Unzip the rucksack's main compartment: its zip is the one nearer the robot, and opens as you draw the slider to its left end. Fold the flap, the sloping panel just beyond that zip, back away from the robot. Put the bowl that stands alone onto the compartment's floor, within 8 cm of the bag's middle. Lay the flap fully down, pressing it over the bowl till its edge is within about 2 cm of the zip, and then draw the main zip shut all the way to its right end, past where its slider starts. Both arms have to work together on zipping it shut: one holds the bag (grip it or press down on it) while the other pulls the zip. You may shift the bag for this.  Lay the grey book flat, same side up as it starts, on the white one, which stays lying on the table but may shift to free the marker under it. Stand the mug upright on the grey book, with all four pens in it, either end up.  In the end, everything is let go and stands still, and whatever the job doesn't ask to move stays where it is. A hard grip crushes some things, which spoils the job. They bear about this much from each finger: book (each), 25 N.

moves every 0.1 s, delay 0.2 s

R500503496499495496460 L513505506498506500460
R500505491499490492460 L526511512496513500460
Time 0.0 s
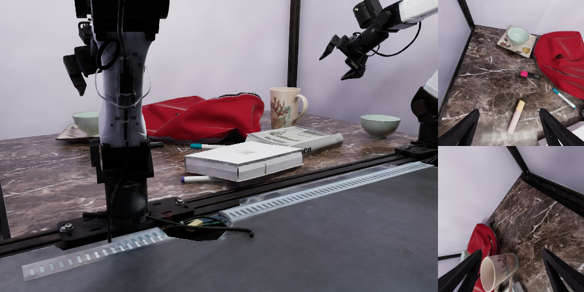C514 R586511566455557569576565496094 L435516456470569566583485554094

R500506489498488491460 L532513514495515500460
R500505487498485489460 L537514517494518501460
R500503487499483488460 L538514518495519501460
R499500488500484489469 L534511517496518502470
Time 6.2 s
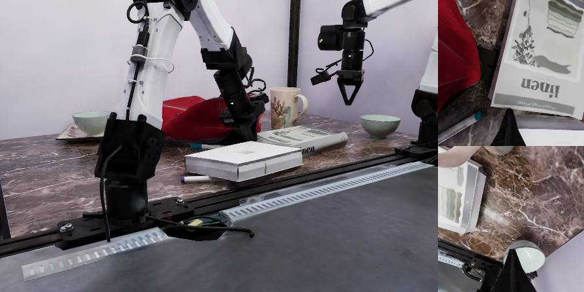C514 R591536530499600502544498590000 L522553492539588527578484440000

L526516514497497503500
L525517512496497504500
L525517511496497504500
L511502502494494501540
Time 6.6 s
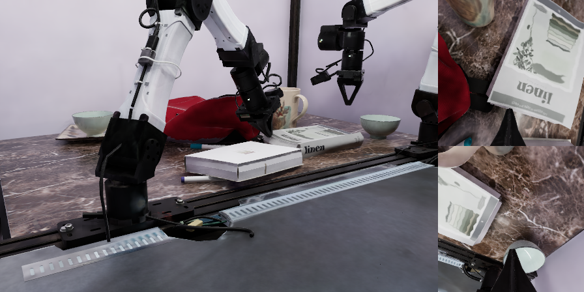C514 R591536530499600502544498590000 L532551498540587529578484440000

L496489494492491499540
L490488489490486495540
L495484490490483490521
L501484491490480486516
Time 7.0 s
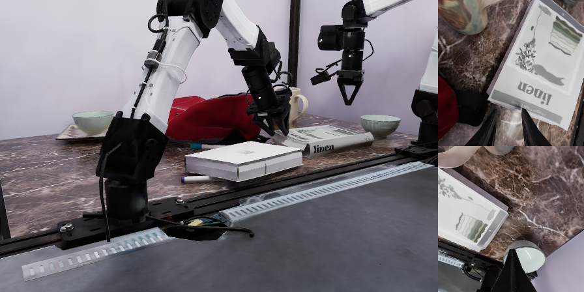C514 R591536530499600502544498590000 L536550498539588527581481444044

L504489492490479484506
L506492495490478483500
L508491496490478482500
L509488499491477482500
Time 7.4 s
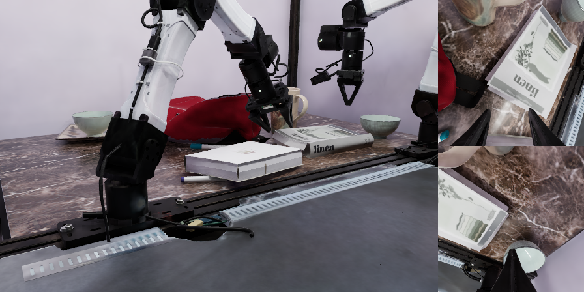C514 R591536530499600502544498590000 L536547494544586526586467462059

L510485500492477481500
L510485500492477481500
L511486499492478481500
L513486498493478481500
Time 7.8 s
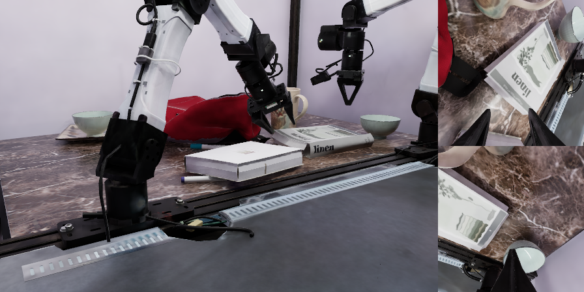C514 R591536530499600502544498590000 L538544492551581529586452484059

L514486498493478481500
L515485497493478481500
L514484499493478480500
L513484500493478480500
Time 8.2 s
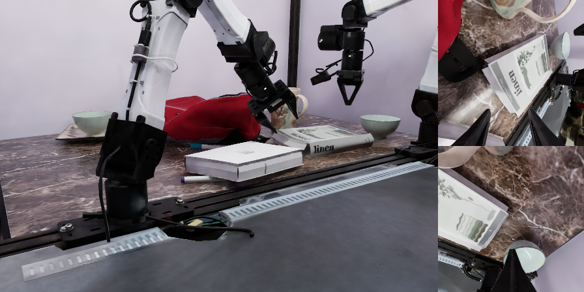C514 R591536530499600502544498590000 L540542489556576533579439506059

L512485500493478481500
L512484500493478481500
L512484500493477481500
L508487504496482486500
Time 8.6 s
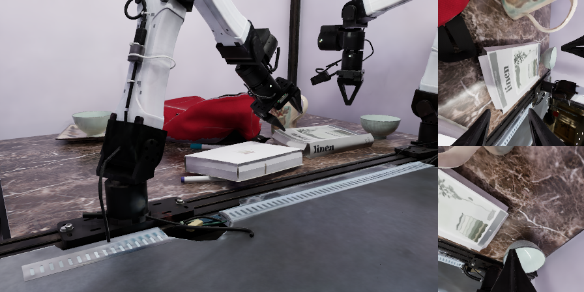C514 R591536530499600502544498590000 L543539486561570537565429526059

L504490508499487491500
L501494510501492495500
L499497508502495498500
L499499507502496499500
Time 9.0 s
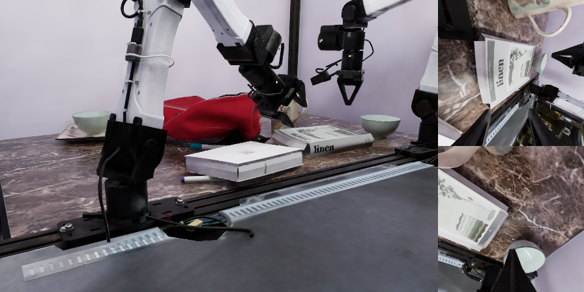C514 R591536530499600502544498590000 L546536485564565541554424537059

L498499506502497499500
L499500505502497499500
L499500503
L499500502
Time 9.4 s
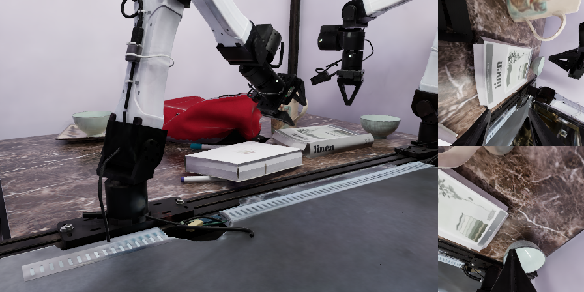C514 R591536530499600502544498590000 L546536486563564544552423538059

hold
hold
hold
hold
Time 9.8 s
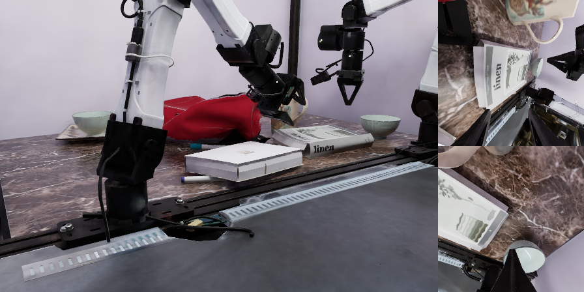C514 R591536530499600502544498590000 L546535487563563545551422537059

R502514495500500500507 L497513506499506502500
R503528489499501500500 L494524511498510504500
R504532487 L494528513498512505500
R500534488 L495535513497511505500
R495533492504502504500 L497537507496510504500
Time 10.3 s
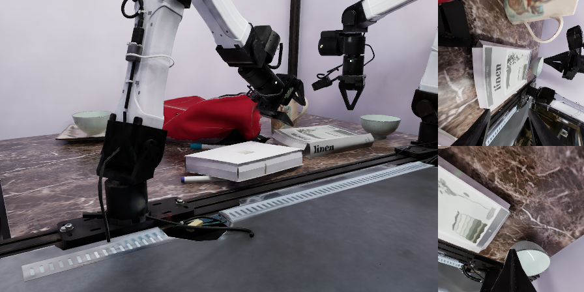C514 R594542526503600498544500590000 L545538489564564543553423534059

R494528495504502504500 L501530502497509502500
R492525499504502504500 L503529502498507500500
R488523504505502505500 L503528504499505499500
R490518504504501504500 L506526507501503496500
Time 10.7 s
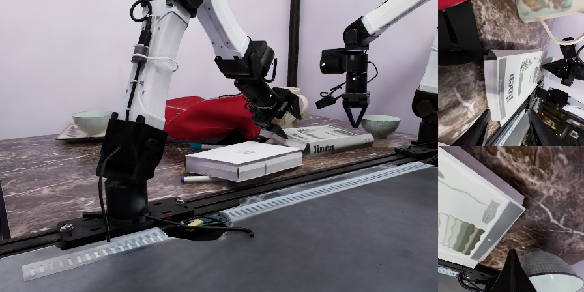C514 R594552522504600498545500589000 L544546490564567538558426533059

R493513502502500503500 L508526507502503495500
R494504504502500503500 L510520507503503492500
R495502503502500503500 L513512507504502490500
R498502502 L512501507503502489500
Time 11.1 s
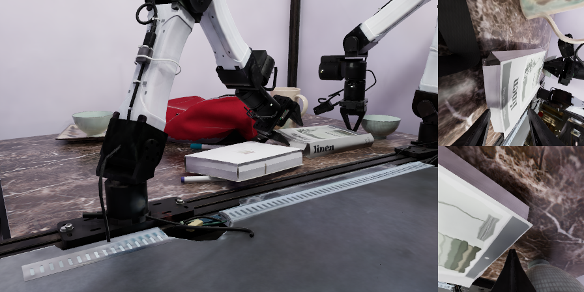C514 R592556523501600500545499589000 L546551492568562539555422529059

R498502501 L512493506503502489500
R499501501 L512486506503502489500
R498500500 L512482506504502489500
R498500500 L510485505504502491500
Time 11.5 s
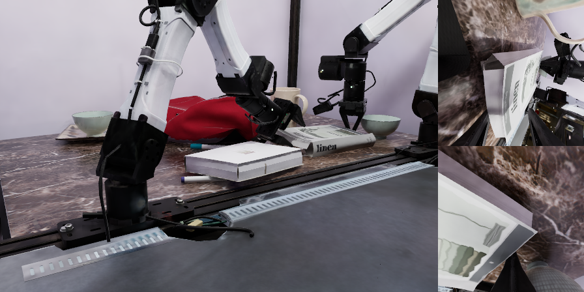C514 R593556523502600502545498589000 L548550493571557541550418528059

R497499500 L510481506505503491500
R497499499 L511478507506503491500
R497499499 L511475508506503490500
R497499499 L511476508506503491500
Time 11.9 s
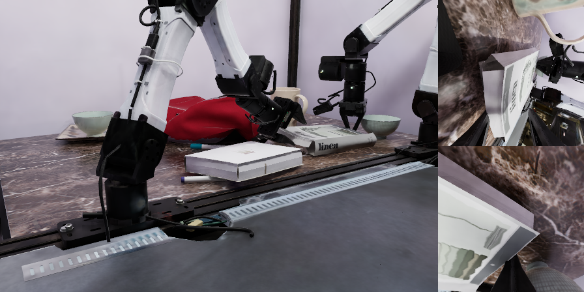C514 R593557523502600502545497589000 L549549493573555541547417528059

R497499499 L511473509507502490500
R497499499 L511471510508502490500
R497499499 L512468510509502489500
R497499499 L512466511510503489500
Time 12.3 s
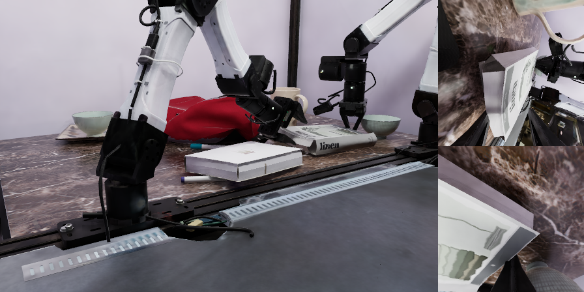C514 R593557523502600502545497589000 L549549493573555540546416530059

R497499499 L512464512510503489500
R497499499 L512464512511503490495
R497499499 L511465512511503490495
R498499499 L511465513511502490494
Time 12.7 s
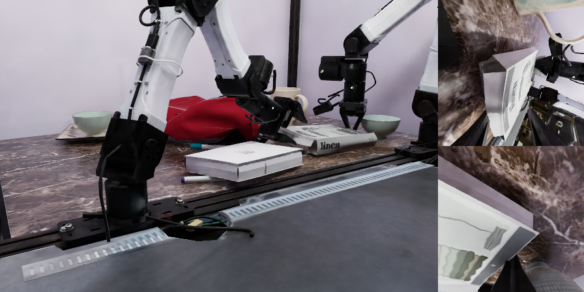C514 R593557523502600503545497589000 L549549493574554540544416531057

R497500498 L511465513511502490494
R497500498 L512465513511502490494
R497500498 L512464513512503490494
R497500498 L512465513512503491494
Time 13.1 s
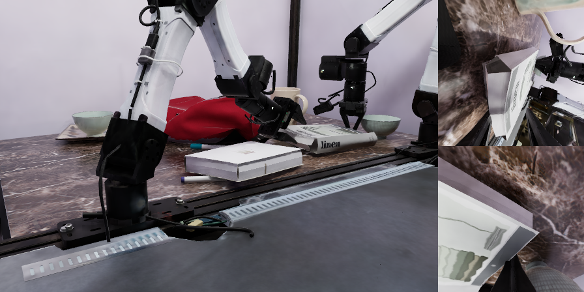C514 R593556523502600503546497589000 L549549493574554539544416532049

R497500498 L512465513512502491494
R497500498 L512465513513502491494
R497500498 L512465514513502491494
R496500497 L512465514513502491494
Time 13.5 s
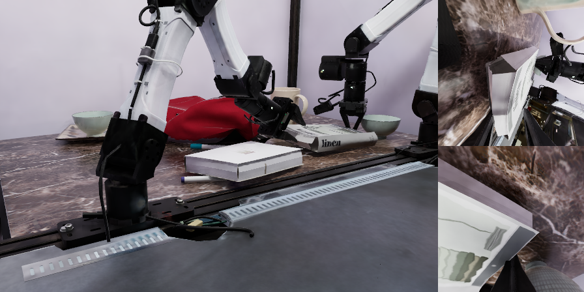C514 R593556524502600503546496589000 L549549492575554539544416532043

R496500497 L512465514513502491494
R496500497 L512465514513502492494
R496500496 L512465514513502492494
R496500496 L512465514513501492494
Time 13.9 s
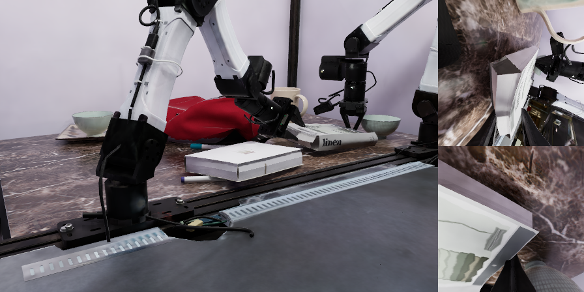C514 R593556524502600504546496589000 L549549492575553539544416532035

R495500496 L512465514513501492494
R495500495 L512465514513501492494
R495501495498499502500 L512465514513501492494
R495501495497499502500 L512465514513501492494
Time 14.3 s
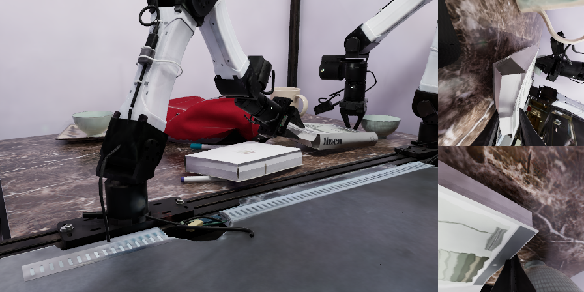C514 R593556524502600504546495588000 L549549492575553539544416532028

R495501495497499502500 L512465514513501492494
R495501494497499502500 L512465514513501492494
R495501494497499502500 L512465514513501492495
R495501494497499502500 L512465514513501492507
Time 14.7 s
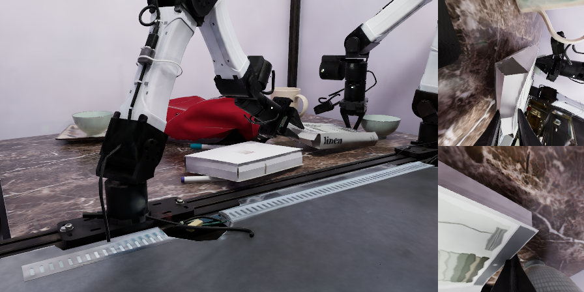C514 R593556524503600504547495588000 L549549492575553539544416532026

R495501495497499502500 L512465514513501492500
R495501495497499502500 L512465514513501492500
R495501494497498502500 L511465514513501492500
R495501494497498502500 L511465514513501492500
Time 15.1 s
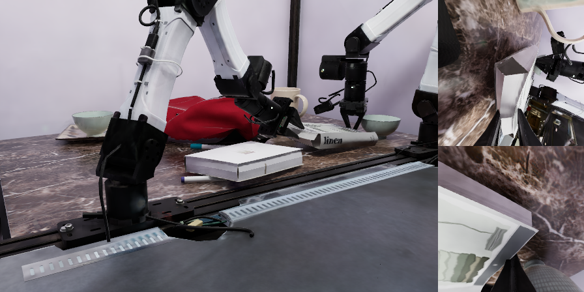C514 R593556525502600505547495588000 L549549492575553538544416532025

R495501494497499502500 L511465514513501492500
R495501494497499502500 L511466514513501492500
R495501494497499502500 L511465515513501492500
R495501494497498502500 L511465515513501492500
R495501494497498502500 L511466515513501492500
R495501494497498502500 L511466514513501492500
R495501494497498502500 L511465515513501492500
R495501494497498502500 L511466514513501492500
R495501494497498502500 L511466515513501492500
R500500500500500500500 L500500500500500500500
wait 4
L500503501501501502514
L500508500502501505500
L500508500502501505496
R502501500 L499511500502501507505
R503501500 L500512500502502508510
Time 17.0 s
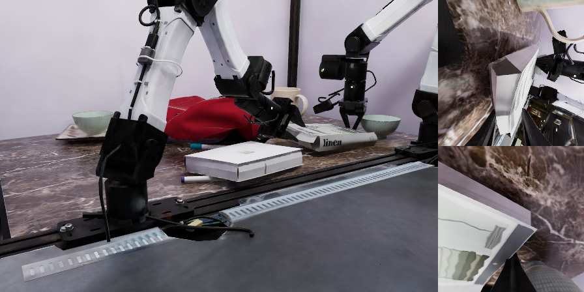C514 R593556524501600504547496588000 L548549492574555538545416532035

R503500501 L500513501503502509511
R505501501501500497500 L500515501501502509515
R506500502501500497500 L499516502500502508514
R506500502501500497500 L498517501498502507509
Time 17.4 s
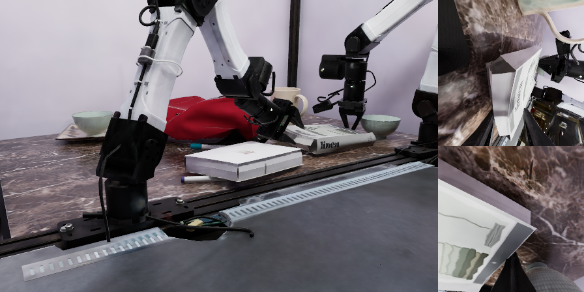C514 R592556524499600503547498588000 L548550492572557540549418529049

R506500502502500497500 L498519499497502507500
R506500502502500497500 L498519499497501506500
R505500502501500497500 L498519499497501505500
R505501501501500497500 L498519498497501505500
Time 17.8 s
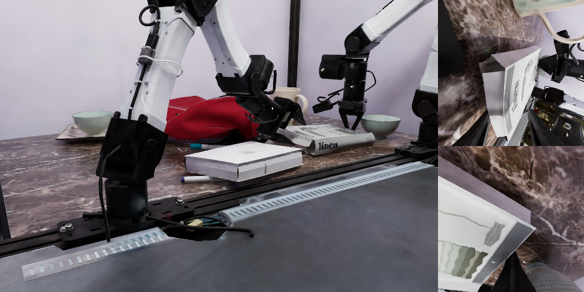C514 R592556524499600503547498588000 L548550493571557540550418528058

R504500501 L498519498497501505500
R503500501 L498518498497501504500
R502500500 L498513497497501503500
L499508497498500502500
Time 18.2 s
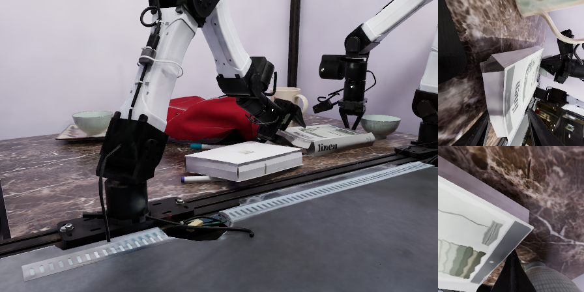C514 R592556525500600504547496588000 L548552493570560539553420528058

L499503498
hold
hold
hold
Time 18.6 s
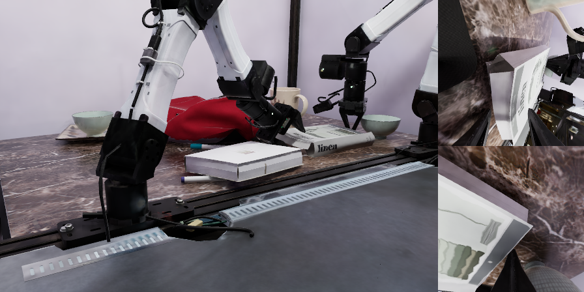C514 R593556525501600505547495588000 L547554493569561538554421529058

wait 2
L504501502500498499500
L507500504500497498500
L511500506501497497500
L513500509501497496500
L512496509502497494500
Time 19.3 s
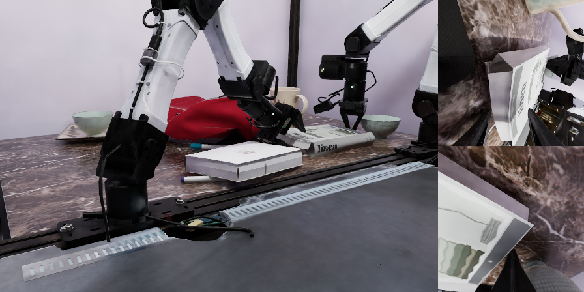C514 R593556524501600504547495588000 L549554493569561539553421529058

L510492508503498493500
R498500500 L509486507504498492500
R498501499 L509481506505499491500
R497500499 L509475507507499490500
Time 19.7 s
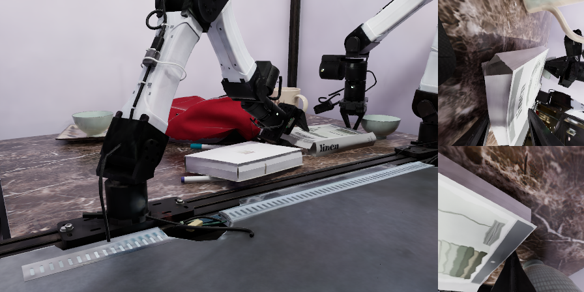C514 R593556525503600506547494588000 L551554495570559540551420530058

R497500499 L510469507508499488500
R497500499 L510464507509500487500
R498500499 L511461505509500487500
R498500499 L511458504509501487500
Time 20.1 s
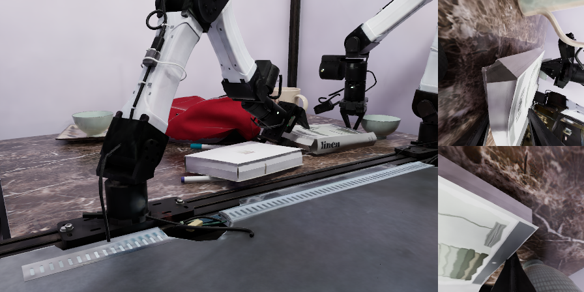C514 R593556525503600505547494588000 L551552496571556543547417530058

L511454503509501487500
L510457502508502488500
L508460501507502489500
L506465500507502491500
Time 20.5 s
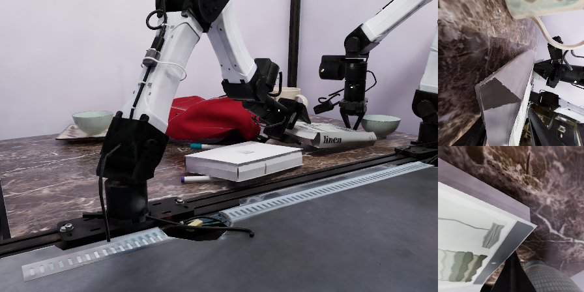C514 R593556524502600504547495588000 L553549497573551545543414528058

L505468500506502492500
L505469500506502492500
L505470499506502493500
L504472500505501493500
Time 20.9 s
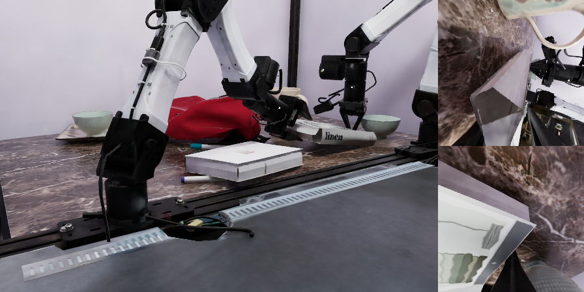C514 R593556524502600504547496588000 L554547497575549545541413526058

L503481500504501495500
L501493500
L500505499
L498509499
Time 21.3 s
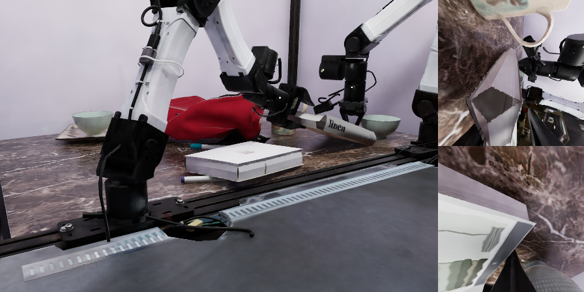C514 R593556524502600504547496588000 L555538498579540547535409520058

L498508499
L499508499
L499508500
L499507500
L499507500
L499506500
L499506500
L499506500498499502495
L499506500498499502495
L499506500499499502494
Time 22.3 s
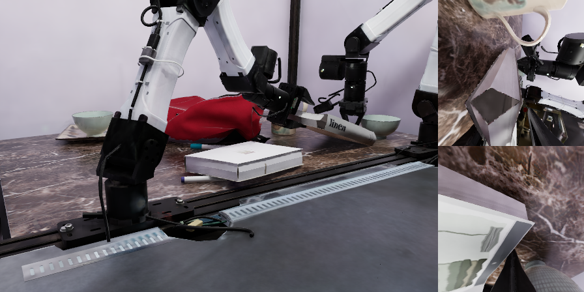C514 R593556524502600504547496588000 L555538497579541546535409520057

L499504501499499501494
L500503501500499501494
L500502501500500501494
L500501501500500500494
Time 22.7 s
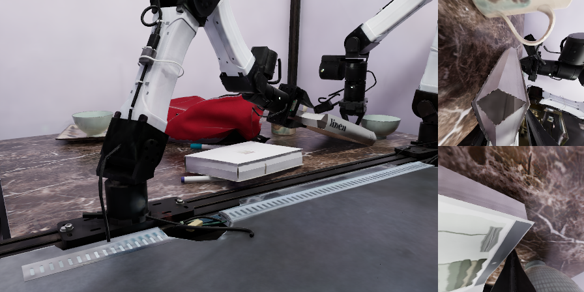C514 R593556524502600504547496588000 L555539497578542546536409522048

L500499501500500500494
L501498502501500500494
L501497502501500500494
L501497502501500500494
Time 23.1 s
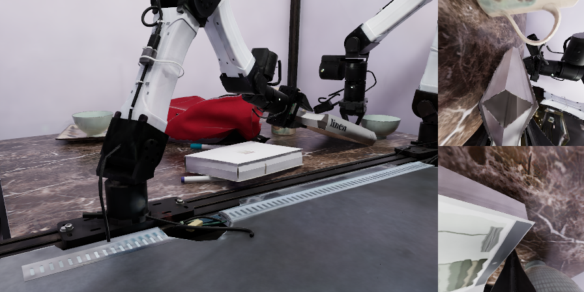C514 R593556524502600504547496588000 L555540497578543545537410523039

L501497502501500499494
L501497502501500499494
L501497502501500499495
L501497502501500499495
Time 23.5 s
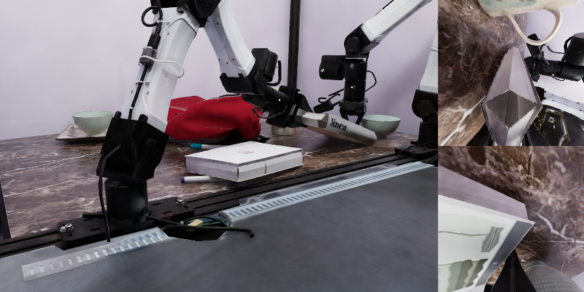C514 R593556524502600504547496588000 L555540497578543545537410523036

R503478504498497501500 L496478491503500496507
R506457507497494502500 L491460480505500493500
R507436510498494503500 L481447467506500491500
R510426509498495503500 L474435458507499489500
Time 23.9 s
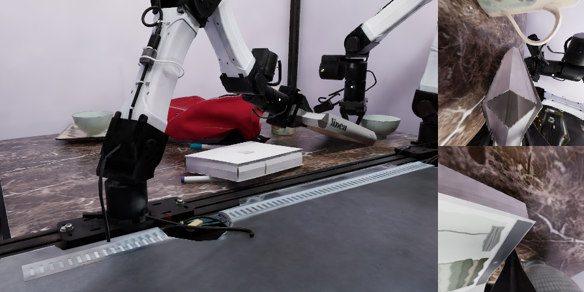C514 R593553525502600504546496589000 L554540496578543546536410523036

R502439500498496502540 L471438461508499490500
R493454494498497503540 L469452465507499492500
R485466493499499504527 L467471469504499494500
R473474494501500507500 L465487468501499497500
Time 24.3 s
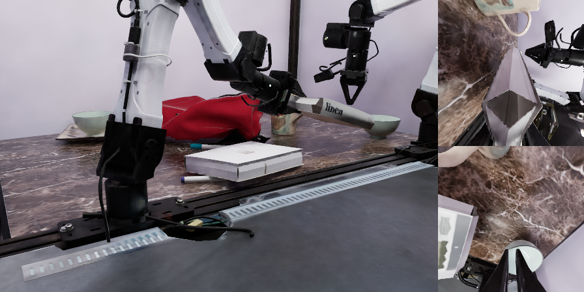C514 R592532531496600509545494589038 L546525483580536548531407518036

R462478497504502510500 L461491469
R455482500505504512500 L461489469501499498500
R451485503506505513500 L461489468
R447484509508506515500 L462492466501500499500
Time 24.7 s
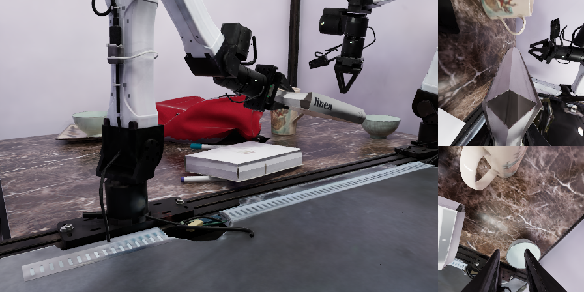C514 R583525528489599512543494590040 L534523474579535551529406519036

R445483511509506516500 L462497465
R443482513510506517500 L462501464499501501500
R442481514511507517500 L462502464
R442480515512507517500 L463504463498501501500
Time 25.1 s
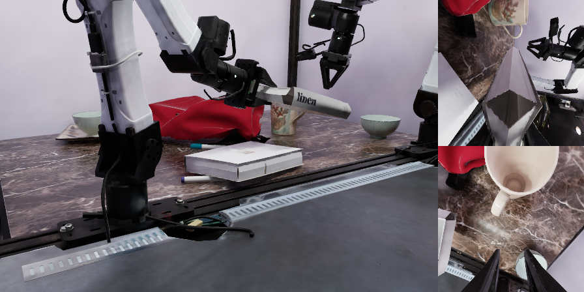C514 R569522527478596518546494588040 L523520465578534553528406519036

R442479515512507518500 L464506462497502502500
R442478516512507518500 L465509460496502502500
R444477516512507518500 L467511462495503502500
R455480515510506515500 L476514468495503502500
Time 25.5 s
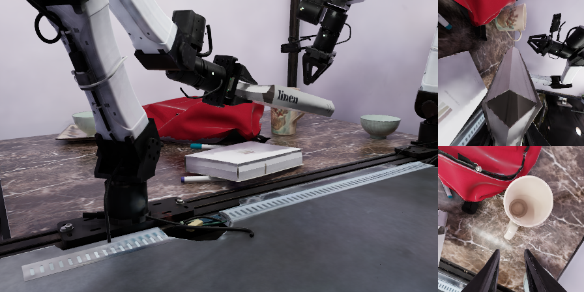C514 R557519528469592525550493586040 L512518458576533556528406518036

R469484513508504511500 L481516471494504502500
R480487512506504508500 L485517473494504502500
R485488510505503507500 L484517475494503501500
R486489509504502506500 L487514476495503501500
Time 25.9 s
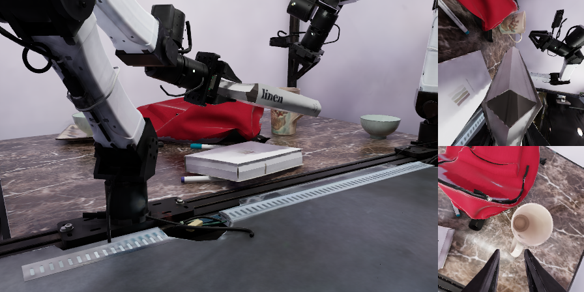C514 R549517530463588531553492584040 L505518452575535556529406519036

R486490508503501506500 L490513478495504500500
R487490507503501505500 L493514480495504500500
R489492507503501505500 L493514482496504500500
R493495505502501503500 L494513483496504500500
